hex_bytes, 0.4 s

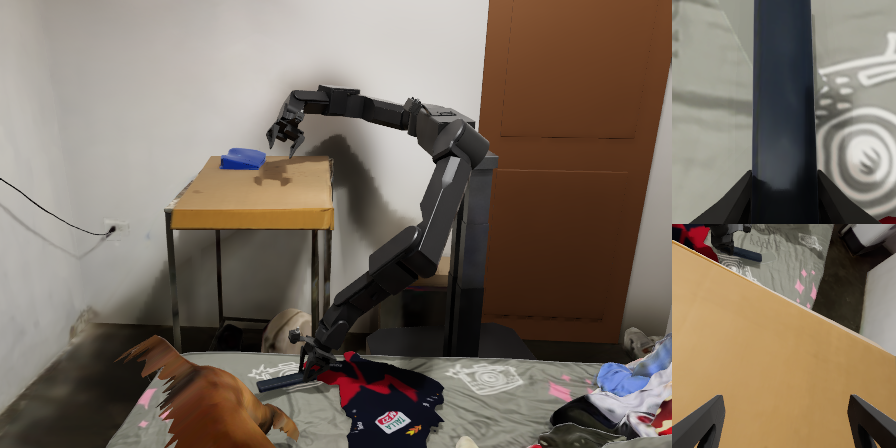R -181 443 1926, -17 61 -77, -84 -49 -21, 70. L -85 935 1368, -52 83 -23, -36 4 93, 35. Camera 585, 0 34 94, 100 0 0

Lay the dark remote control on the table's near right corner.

8008008008008008004CDA448DB3F073D8779E0FFF
